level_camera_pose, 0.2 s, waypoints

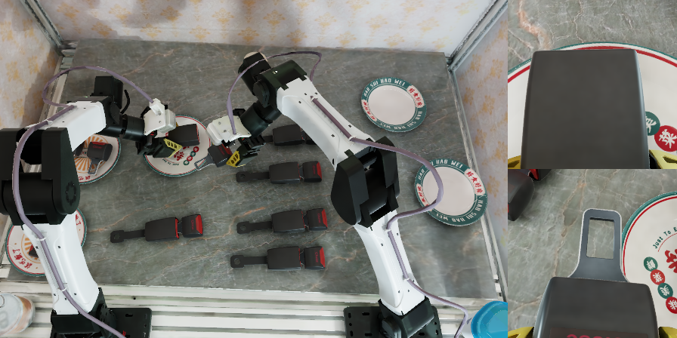R -50 728 358, -64 70 -33, -56 -13 82, 53. L -176 798 430, 80 59 12, 15 0 -99, 49. Camera 839, 2 92 40, 100 -2 0
R488682339436570467444487582053 L456700357580559512515500401049

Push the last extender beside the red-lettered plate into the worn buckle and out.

R486684338436568464443490582013 L458699356583555511513500401005
